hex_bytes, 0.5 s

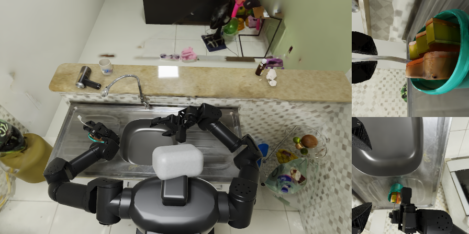R -113 1025 608, -76 65 3, -65 -76 9, 92. L -545 1106 701, -78 36 51, -52 9 -85, 9. Camera 1349, 0 82 57, 100 0 0

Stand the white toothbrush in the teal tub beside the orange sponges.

80080080080080080000091C81985D800800800FFF
